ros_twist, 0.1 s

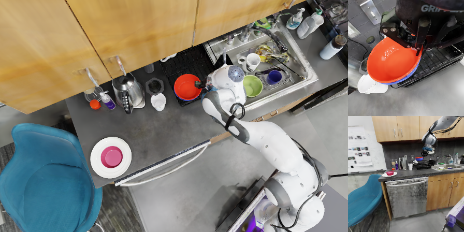R 697 -228 205, 36 6 -93, -69 -66 -31, 6. Camera 482 214 1425, 17 -19 -97, -75 -66 0

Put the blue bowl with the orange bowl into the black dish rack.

twist: {linear: {x: 0.061, y: -0.154, z: -0.081}, angular: {x: -0.02, y: -0.01, z: -0.05}}
gripper: {position: 0.000}
